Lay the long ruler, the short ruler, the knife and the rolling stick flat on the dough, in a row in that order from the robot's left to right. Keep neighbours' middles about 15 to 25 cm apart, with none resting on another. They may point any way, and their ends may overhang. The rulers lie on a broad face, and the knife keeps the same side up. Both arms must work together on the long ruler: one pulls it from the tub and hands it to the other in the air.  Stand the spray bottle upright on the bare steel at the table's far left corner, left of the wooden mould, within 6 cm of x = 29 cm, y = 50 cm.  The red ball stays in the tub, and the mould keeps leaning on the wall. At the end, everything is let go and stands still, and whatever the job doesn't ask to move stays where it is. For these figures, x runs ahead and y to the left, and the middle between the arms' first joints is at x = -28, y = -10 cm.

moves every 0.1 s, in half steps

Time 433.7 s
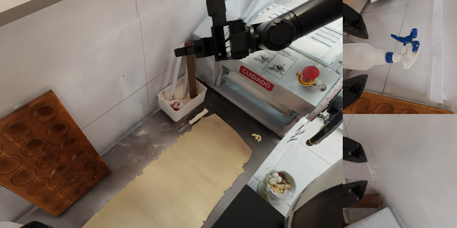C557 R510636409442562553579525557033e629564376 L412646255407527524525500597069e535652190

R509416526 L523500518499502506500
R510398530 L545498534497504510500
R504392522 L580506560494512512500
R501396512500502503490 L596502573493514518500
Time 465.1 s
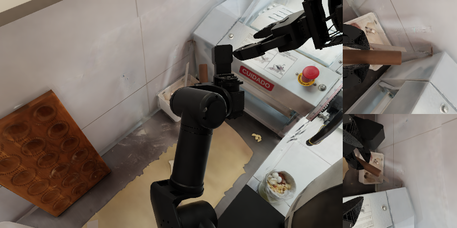C557 R549600372450571550570500571092e661557372 L533651377491569572599500512025e517635268

L516612428447496489490e489478508
L514618425444496492490e475468503
L503620423443494497490
L508620424445496496490
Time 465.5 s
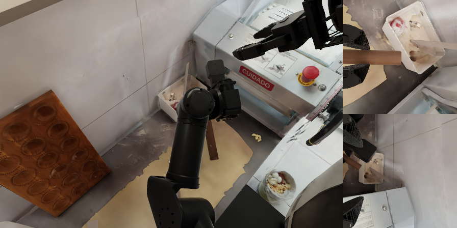C557 R549600372450571550570500571092e661557372 L537675361495592539599498516025e515631270

L512618426449496495490e495476516
L507600442466496498490e492484506
L498588454478498501490
L497564472488500501490
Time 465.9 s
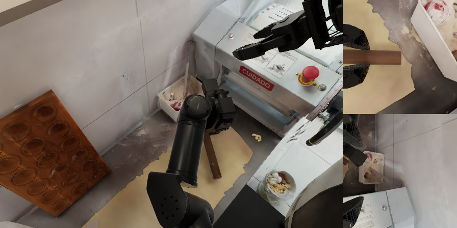C557 R549600372450571550570500571092e661557372 L539694351497598518598500518025e515629271

L502546486
L505520496e490488500
L504506499e487484500
L496504495498502501520
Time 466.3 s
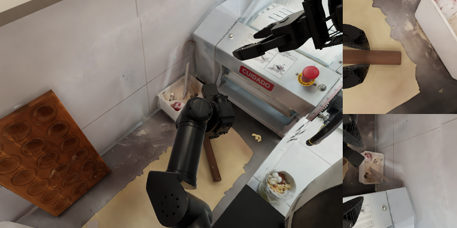C557 R549600372450571550570500571092e661557372 L539698350497598517598500518026e514629271

L498502497500500500520
L498502497500500500517
L499502498500500500507
hold
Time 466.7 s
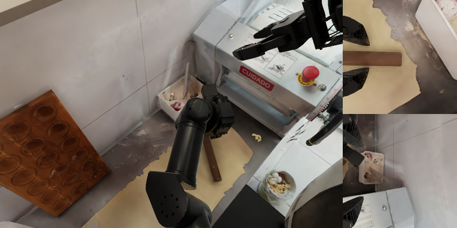C557 R549600372450571550570500571092e661557372 L539698350497598517598500518043e514629270

hold
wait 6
L500472500
L500446500
L485424526519506496500
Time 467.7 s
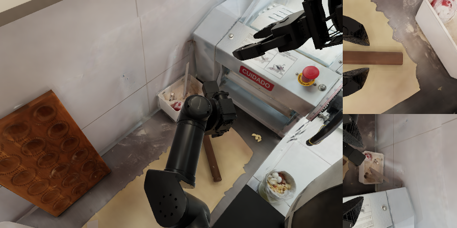C557 R549600372450571550570500571092e661557372 L539692350498598519599498516043e512627269

L471416544537512493500e447458465
L453424555547516490495e443472443
L446436558554520492495
L450444557553518488492
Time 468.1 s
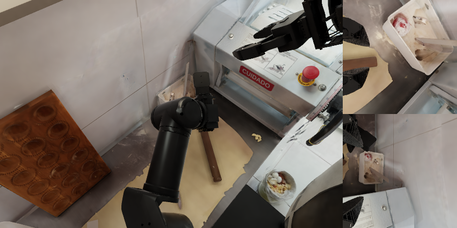C557 R549600372450571550570500571092e661557372 L531678362510585551599488500039e503624258

L454444556555518487494
L453442557556518488492
L456446552555520487495
L454452556553520488493
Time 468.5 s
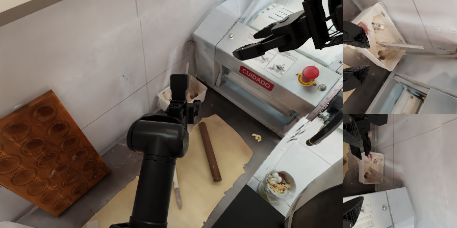C557 R549600372450571550570500571092e661557372 L522665376527555579596482479032e499628246

L454462562552520489494
L464490576536512491495
L473512592520506493500
L497512580509504496500
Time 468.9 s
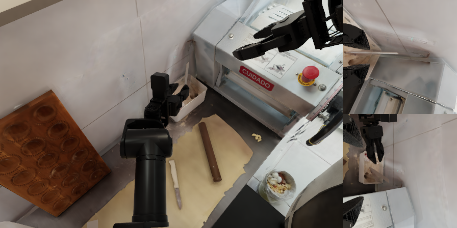C557 R549600372450571550570500571092e661557372 L515662392537534587593484467027e503631250

L495510561
L499506533
L502500513
hold
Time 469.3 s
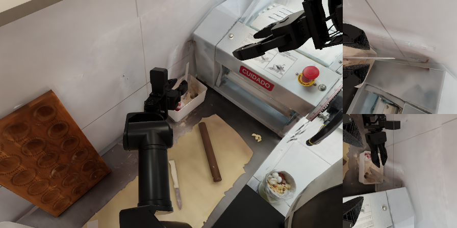C557 R549600372450571550570500571092e661557372 L514663397537533587593483467026e505630257

L504498502
L504498502
L504498502
L504498502
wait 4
L509504518
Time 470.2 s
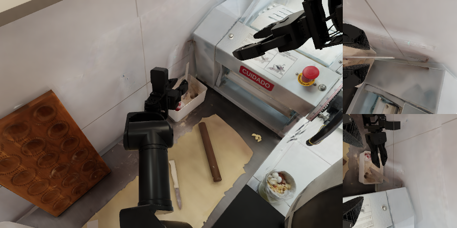C557 R549600372450571550570500571092e661557372 L514663398537533587593484467026e506630259

L516510538
L523514548499502498500
L521516549
L518514544
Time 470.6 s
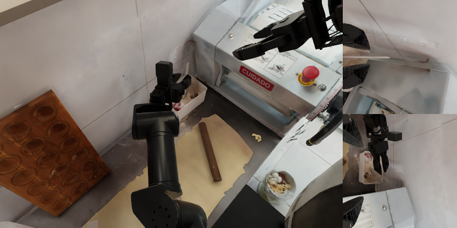C557 R549600372450571550570500571092e661557372 L519666408538533587593483466026e511628268

L517514540499502498500
L508510521
L500504507
L494502499500500500473
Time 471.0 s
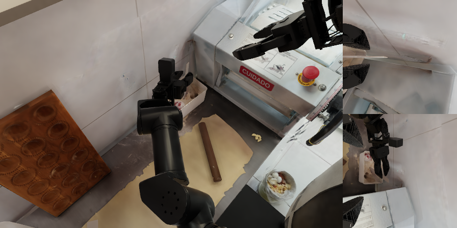C557 R549600372450571550570500571092e661557372 L520667412539533586592483465022e515627273

L499502498500500500473
L500502500500500500483
hold
L499504498
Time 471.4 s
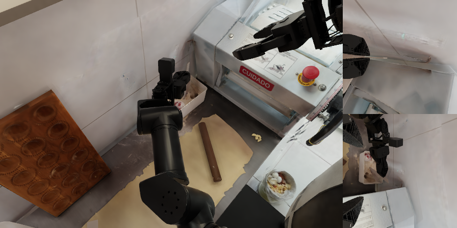C557 R549600372450571550570500571092e661557372 L520667412539533586592483465002e515626274

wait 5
L500482513
L502462526
L506426525
L509400518
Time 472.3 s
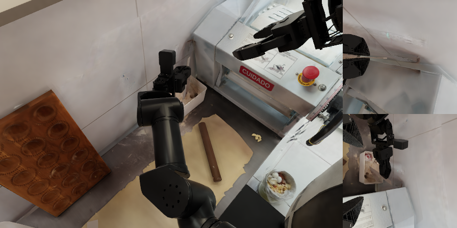C557 R549600372450571550570500571092e661557372 L521660415538534586592482466002e514622275

L505382496
L503378480502500499499
L484430435489500496499
L469478398481500491499
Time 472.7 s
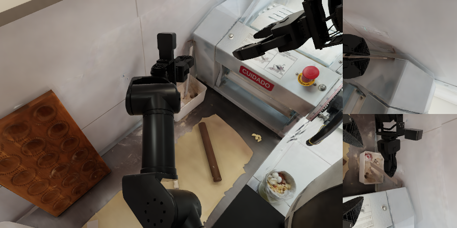C557 R549600372450571550570500571092e661557372 L520644406540538584592477467002e506617268

L452518381477496492499
L455528382478496491499
L458532382477498489499
L455534382476498491499
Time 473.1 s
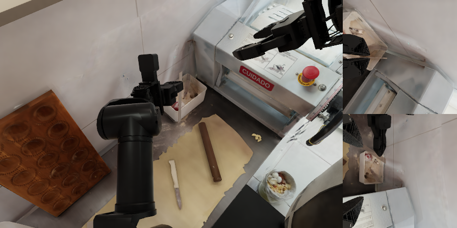C557 R549600372450571550570500571092e661557372 L511652380541551576590465474002e496617251

L456530383476498491499
L457532385477496489499
L456534383477496489499
L458536382476498491499
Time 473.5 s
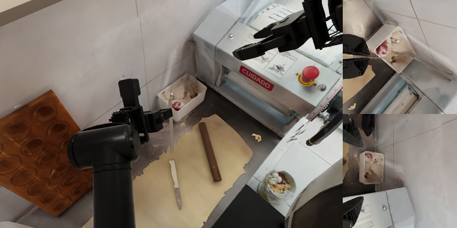C557 R549600372450571550570500571092e661557372 L502660355544561567588455484002e492615237

L456534383476498491499
L459534384474496489499e494490448
L456534383476496491499e495488449
L457534385477496489499
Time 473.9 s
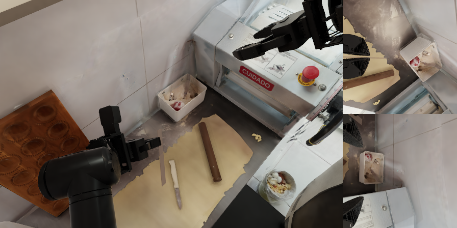C557 R549600372450571550570500571092e661557372 L494669330548568555584446495002e490612226

L456538383476496491499
L456538383474496492499
L456538383474498492499
L456540383476498491499
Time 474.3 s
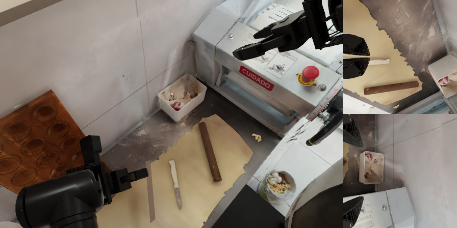C557 R549600372450571550570500571092e661557372 L485677306552574543580440506002e489609218

L461552390478496491499
L464562397482496493499
L474566425490498497499
L482568446
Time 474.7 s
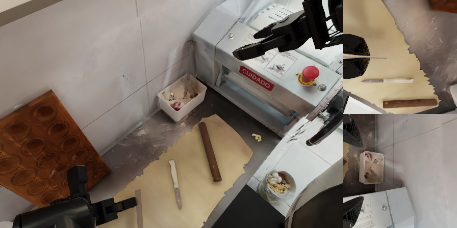C557 R549600372450571550570500571092e661557372 L478690287553576536578439514002e490608212

L494552472
L499538486
L502516499
L502504503
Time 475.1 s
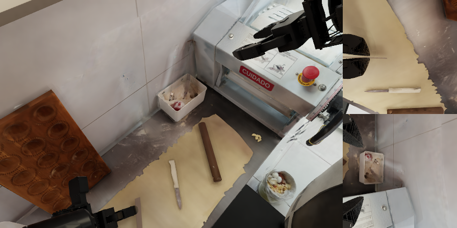C557 R549600372450571550570500571092e661557372 L478697284554576536578439515002e491611211

L500498507
L500498507
L501498504
hold
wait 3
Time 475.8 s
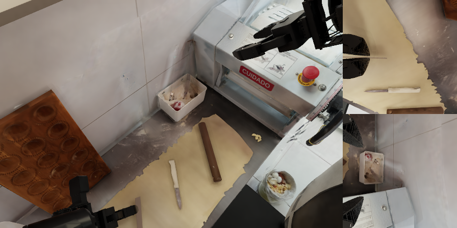C557 R549600372450571550570500571092e661557372 L478697284554576536578439514002e491611212

L494496502500500500514
L490492500500500500512
L485492496500500500524
L484494495499500498518
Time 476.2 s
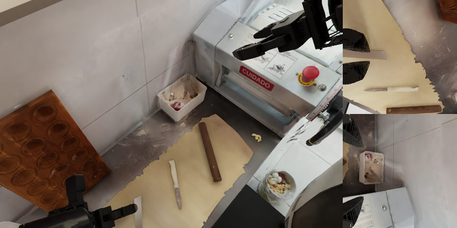C557 R549600372450571550570500571092e661557372 L476695284554576536577438514019e490610212

L472488493499500498521
L464480492500500500513
L472454479498498501517
L488432467498500501512
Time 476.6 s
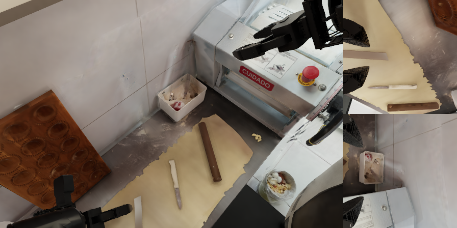C557 R549600372450571550570500571092e661557372 L471688282555576536577438514040e490607212

L498412457500500503517
L509408451498500501512
L510424460500500500513
L507446470501500502508
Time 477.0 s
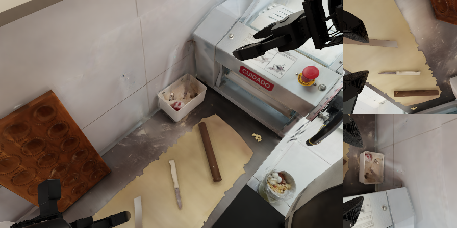C557 R549600372450571550570500571092e661557372 L472671274554576536577438514056e491600203

L504476482500500500505
L500494493
L500502497
hold
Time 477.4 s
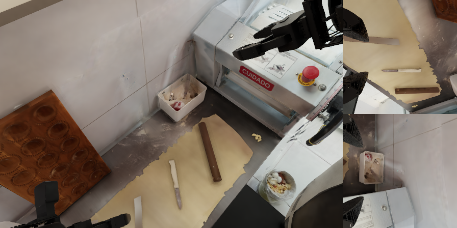C557 R549600372450571550570500571092e661557372 L472669273554576536577438513059e492598201

hold
hold
hold
hold
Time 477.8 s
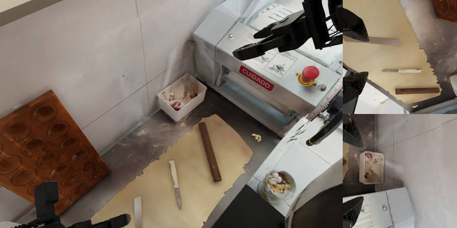C557 R549600372450571550570500571092e661557372 L472669272554576536577438514059e492598201

hold
hold
hold
hold
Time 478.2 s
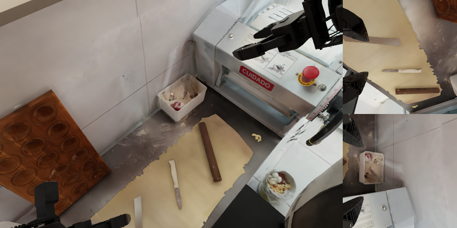C557 R549600372450571550570500571092e661557372 L472669272554576536577438514059e492598201

hold
hold
hold
hold
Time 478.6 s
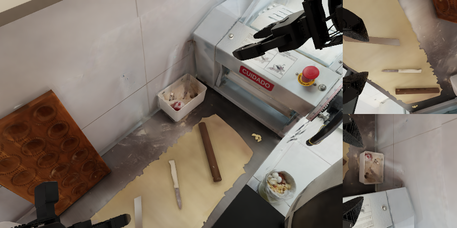C557 R549600372450571550570500571092e661557372 L472669272554576536577438514059e492598201

done
